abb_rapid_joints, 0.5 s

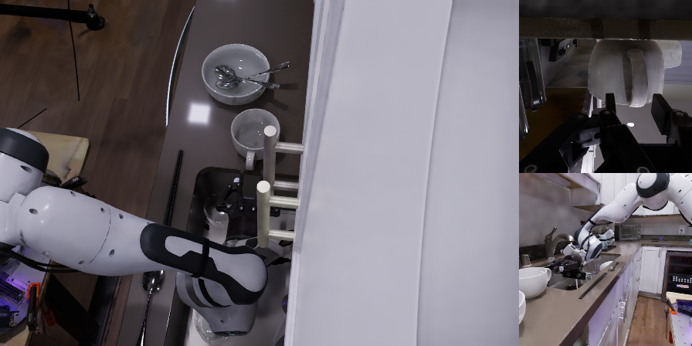R joints -30 42 21 -101 70 91 -139, 610 148 57, -1 100 1, -100 -1 0, 40. Camera 697 -439 1135, -6 48 -87, 99 12 0
MoveAbsJ [-30.0,42.3,21.4,-101.2,69.8,91.4,-138.8], vmax, fine, tool0;
g_MoveTo 39.7;

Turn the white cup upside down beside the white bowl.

MoveAbsJ [-28.7,39.9,23.7,-105.9,73.3,96.1,-140.8], vmax, fine, tool0;
g_MoveTo 40.0;
